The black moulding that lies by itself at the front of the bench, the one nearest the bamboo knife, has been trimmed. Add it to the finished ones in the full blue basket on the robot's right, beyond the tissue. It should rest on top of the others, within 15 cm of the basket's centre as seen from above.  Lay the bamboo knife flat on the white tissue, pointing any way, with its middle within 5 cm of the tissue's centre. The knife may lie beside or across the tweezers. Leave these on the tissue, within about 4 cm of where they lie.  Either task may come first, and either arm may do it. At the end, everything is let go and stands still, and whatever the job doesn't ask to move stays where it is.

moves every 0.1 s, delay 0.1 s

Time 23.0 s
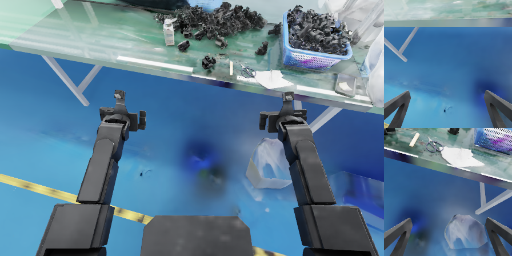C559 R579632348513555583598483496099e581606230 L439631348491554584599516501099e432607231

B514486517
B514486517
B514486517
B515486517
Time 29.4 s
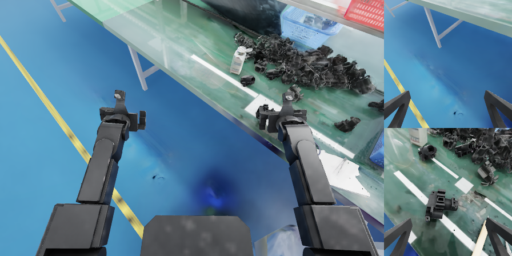C559 R579632348513555583598483496099e580606230 L439631348491554584599516501099e431607231

B503496503
hold
hold
hold
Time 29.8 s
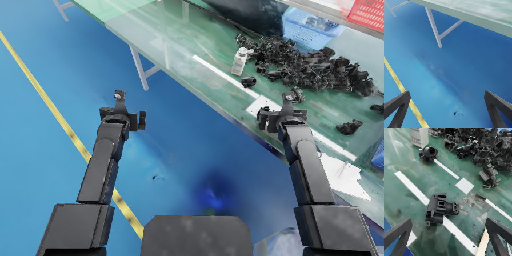C559 R579632348513555583598483496099e581606230 L439631348491554584599516501099e432607231

R502499495496500501495
R505499489493501503495
R509495484487503506488
R514494478479506508491
R518493478479513510486
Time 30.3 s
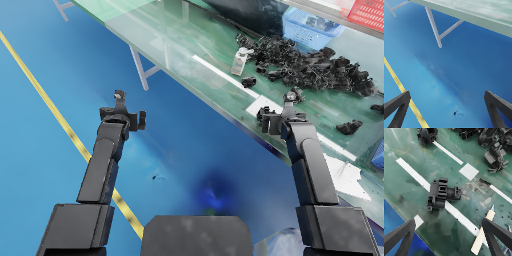C559 R579635341511572569599490495087e580606231 L439631348491554584599516501099e432607231

R517492481480520511490
R513493483488525510483
R509498481495528507488
R510507474498527504483
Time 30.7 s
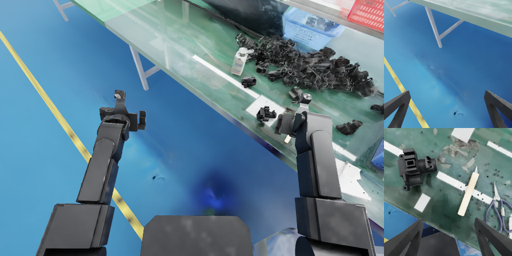C559 R587636331517589542594498466066e576607233 L439631348491554584599516501099e432607231

R512511473500525501489
R510513474500517500489
R507512479500510501495
R506504488500505500500
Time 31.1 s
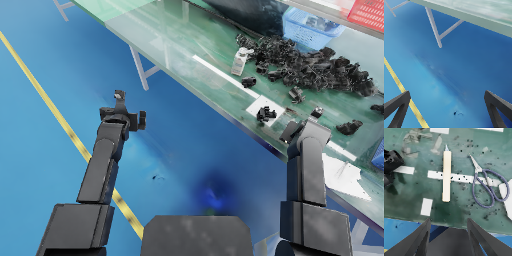C559 R591640322526590535580500440047e566609230 L439631348491554584599516501099e432607231

R503500494
R501498498
R501498498e504499498
R501498498
